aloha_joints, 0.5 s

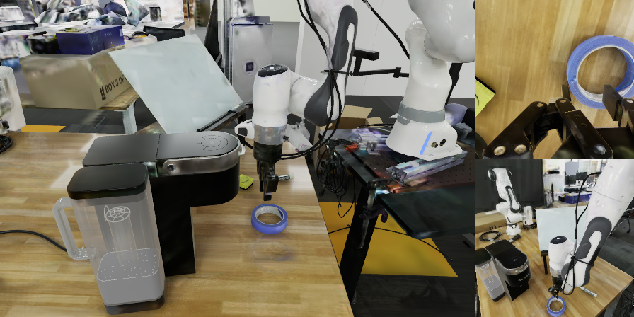R joints -4 34 12 -131 -21 163 24, 503 97 78, 0 1 -100, -1 100 1, 42. Camera 703 781 590, -15 -86 -49, -99 17 1
[-0.078, 0.585, 0.208, -2.287, -0.363, 2.848, 0.413, 0.47]

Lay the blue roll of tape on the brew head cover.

[-0.048, 0.665, 0.158, -2.275, -0.400, 2.919, 0.435, 0.48]
